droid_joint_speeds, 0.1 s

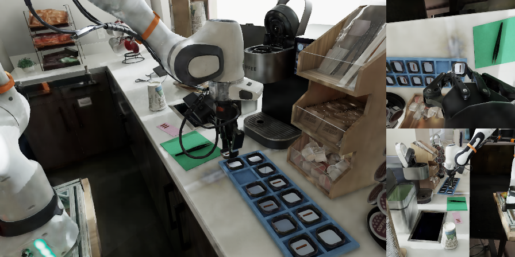R joints -9 5 3 -135 -3 143 3, 509 -59 64, 2 -3 -100, 14 99 -2, 41. Camera 193 -551 468, 34 80 -49, 89 -44 -9

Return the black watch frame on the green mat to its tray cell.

[-0.10, 0.08, -0.08, 0.08, -0.01, 0.00, -0.17, 0.99]
